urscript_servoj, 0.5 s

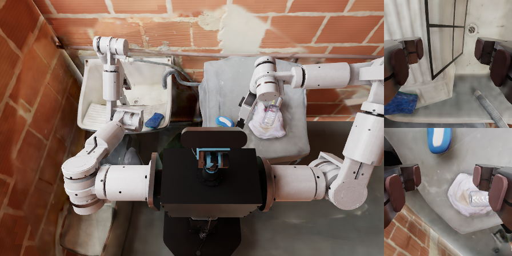R joints 40 78 -9 -105 -58 -84 -153, 384 -201 138, 12 -5 -99, 85 -52 13, 101. L joints -143 -97 95 -82 1 129 -99, 611 445 15, 10 0 -99, 99 -1 10, 102. Camera -199 45 1152, 47 1 -88, 0 -100 -1
servoj([0.7047, 1.3609, -0.1512, -1.8327, -1.0174, -1.4659, -2.6680]) # right
rq_move(0) # right
servoj([-2.4994, -1.6884, 1.6659, -1.4358, 0.0137, 2.2590, -1.7295]) # left
rq_move(0) # left

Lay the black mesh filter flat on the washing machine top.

servoj([0.7020, 1.3571, -0.1516, -1.8275, -1.0194, -1.4701, -2.6814]) # right
servoj([-2.4311, -1.6884, 1.6678, -1.4263, 0.0218, 2.1951, -1.7274]) # left
